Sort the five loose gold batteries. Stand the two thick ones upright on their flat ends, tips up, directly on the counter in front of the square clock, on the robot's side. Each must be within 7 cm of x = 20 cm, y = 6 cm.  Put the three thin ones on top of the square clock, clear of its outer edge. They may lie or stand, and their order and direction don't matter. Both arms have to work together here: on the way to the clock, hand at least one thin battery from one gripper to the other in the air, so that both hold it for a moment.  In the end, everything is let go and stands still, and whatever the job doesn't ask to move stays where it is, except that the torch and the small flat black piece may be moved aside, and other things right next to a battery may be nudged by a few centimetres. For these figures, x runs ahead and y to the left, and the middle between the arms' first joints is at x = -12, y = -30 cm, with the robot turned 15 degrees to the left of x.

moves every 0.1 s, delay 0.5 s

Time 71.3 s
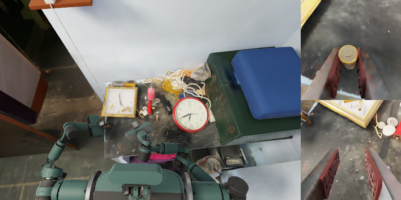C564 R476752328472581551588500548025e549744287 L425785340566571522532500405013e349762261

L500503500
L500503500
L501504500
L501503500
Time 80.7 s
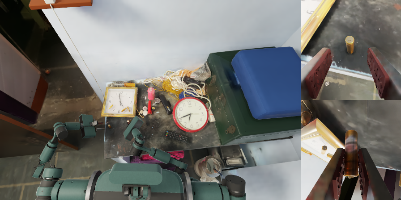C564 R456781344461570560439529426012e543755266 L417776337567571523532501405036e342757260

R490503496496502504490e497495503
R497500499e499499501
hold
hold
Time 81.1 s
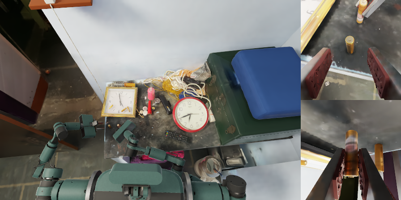C564 R440785339451571551431505428012e540751270 L417776337567571523532501405036e342757260

hold
hold
R500502500
R500503500
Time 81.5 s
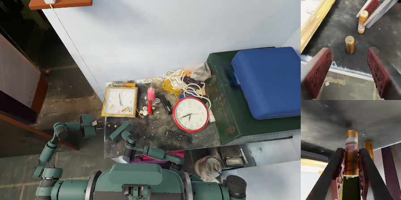C564 R437785338449570550430500429012e539749271 L417776337567571523532501405036e342757260

R500503500
R500503500
R500503500
R500503500
R500503500
R500503500
R500504500
R500503500
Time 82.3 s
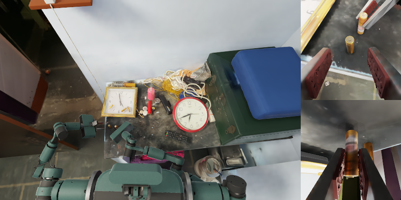C564 R437786338449570550430500428012e539750271 L417776337567571523532501405036e342757260

R500503500
R500504500
R500500500
R500500500
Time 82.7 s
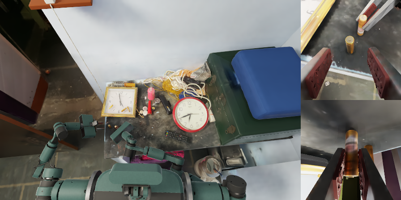C564 R437788338449570550430500428012e539750270 L417776337567571523532501405036e342757260

R500500500
R500499500
hold
hold
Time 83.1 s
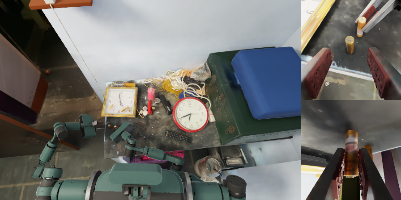C564 R437788338449570550430500428012e539750270 L417776337567571523532501405036e342757260

R501500500500500500519
R500500500500500500519
R500501500500500500510
hold
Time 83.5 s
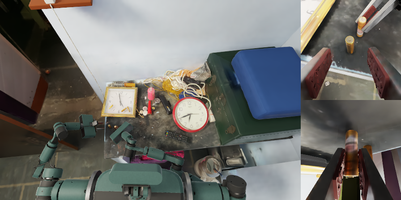C564 R437788338449570550430500428012e539750270 L417776337567571523532501405036e342757260

hold
hold
hold
hold
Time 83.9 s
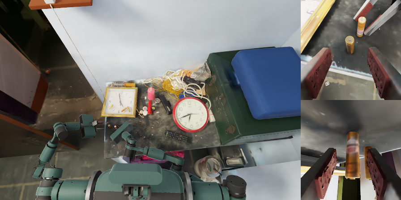C564 R437788338449570550430501428030e540751270 L417776337567571523532501405036e342757260

R510486490
R521472481
R517471485
R511474491
R505486496
R501497499
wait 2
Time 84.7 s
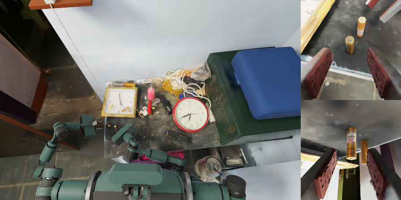C564 R443779332450571550430500429030e543753269 L417776337567571523532501405036e342757260

hold
hold
hold
hold
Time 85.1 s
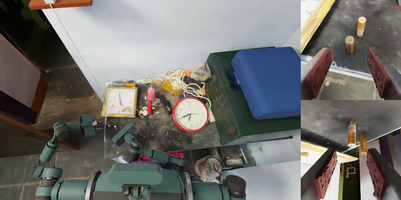C564 R444775331449570550430500429030e543754269 L417776337567571523532501405036e342757260

hold
hold
hold
hold
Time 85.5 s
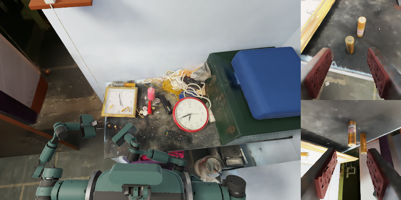C564 R444775331449570550430500429030e543754269 L417776337567571523532501405036e342757260

hold
hold
hold
hold
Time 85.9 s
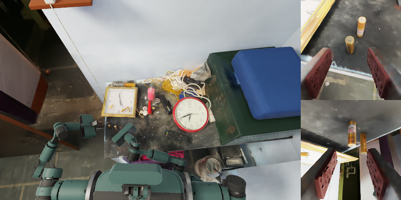C564 R444775331449570550430500429030e543754269 L417776337567571523532501405036e342757260

done
